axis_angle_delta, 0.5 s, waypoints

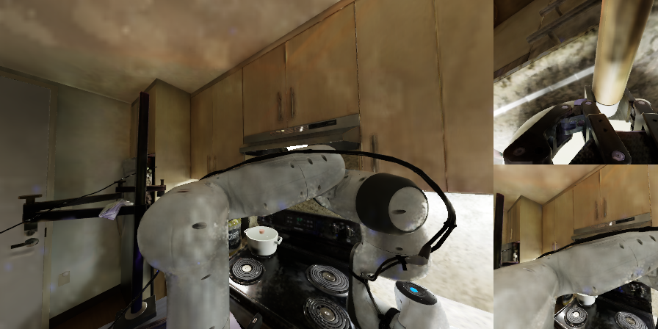R 594 -260 43, 33 -8 -94, 23 97 0, 30. Camera -90 -273 685, 60 80 4, 80 -60 -2

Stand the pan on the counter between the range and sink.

position: -0.2 -0.1 -0.2; rotation: 0.65 0.76 -0.03 0.4; gripper: 6.0
